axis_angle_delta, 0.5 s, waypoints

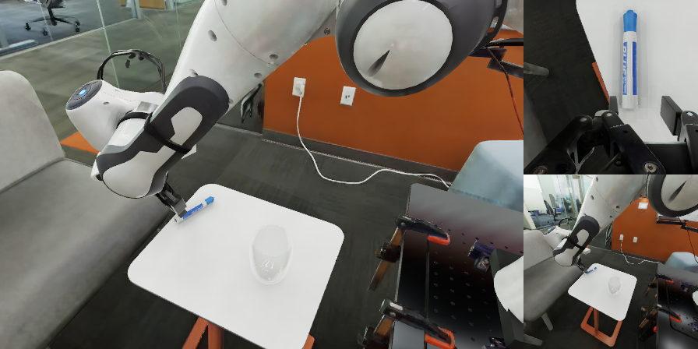R 697 -24 55, -13 -34 -93, -94 33 1, 48. Camera 310 410 589, 29 -74 -61, -92 -40 5

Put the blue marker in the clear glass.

position: 0.2 -0.6 -3.8; rotation: 0.23 -0.52 -0.82 1.0; gripper: 4.8
